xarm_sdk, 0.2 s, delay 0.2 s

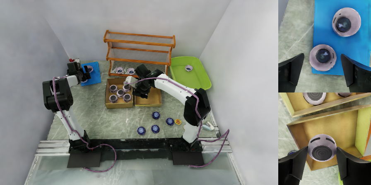R 324 -44 129, 25 32 -91, 96 -18 20, 64. L 517 429 53, 76 22 -61, 29 -96 1, 87. Camera -129 6 854, 53 -3 -85, -2 -100 2
right.set_servo_cartesian([323.7, -44.0, 128.6, 167.9, -20.7, 83.7])
right.set_gripper_position(622)
left.set_servo_cartesian([516.7, 428.8, 53.3, 178.6, -52.5, 18.2])
left.set_gripper_position(843)

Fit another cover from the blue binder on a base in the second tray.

right.set_servo_cartesian([330.3, -36.7, 127.3, 167.7, -21.4, 94.4])
right.set_gripper_position(487)
left.set_servo_cartesian([517.0, 427.1, 42.2, 177.9, -51.2, 18.3])
left.set_gripper_position(849)
